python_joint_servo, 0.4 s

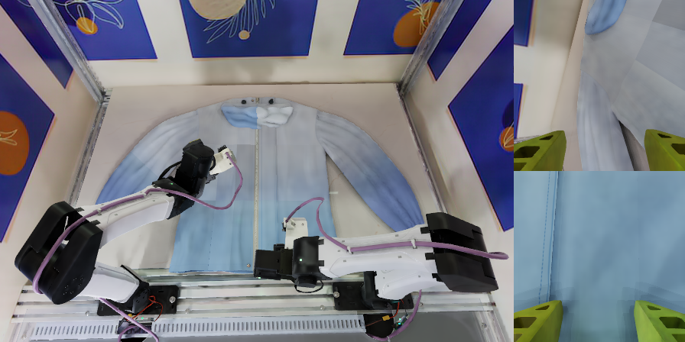R joints 83 79 44 -51 27 83, 103 -98 53, 45 0 -89, -1 -100 0, 45. L joints -35 85 42 8 -28 52, 376 143 130, 87 -2 -50, -47 -34 -81, 50. Camera -116 -7 857, 51 0 -86, -2 -100 -1
right.servo_j([1.452, 1.384, 0.761, -0.889, 0.471, 1.452])
right.gripper.move(0.045)
left.servo_j([-0.613, 1.479, 0.734, 0.144, -0.497, 0.904])
left.gripper.move(0.050)

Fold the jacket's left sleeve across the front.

right.servo_j([1.383, 1.453, 0.649, -0.636, 0.633, 1.362])
right.gripper.move(0.034)
left.servo_j([-0.370, 1.351, 0.668, 0.004, -0.196, 0.752])
left.gripper.move(0.055)
